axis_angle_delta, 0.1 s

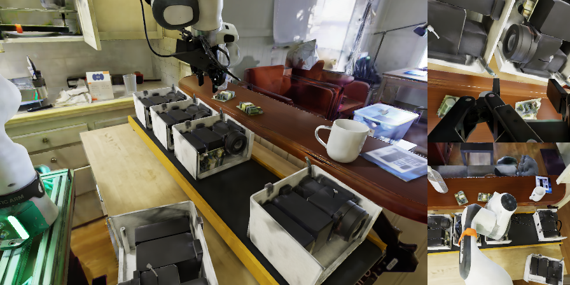R 574 141 277, 17 36 -92, -56 80 21, 58. Camera 313 -607 496, 32 81 -49, 94 -35 3

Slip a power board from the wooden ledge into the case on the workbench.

position: 6.7 7.7 -1.7; rotation: -0.85 0.19 0.48 6.9; gripper: 5.8
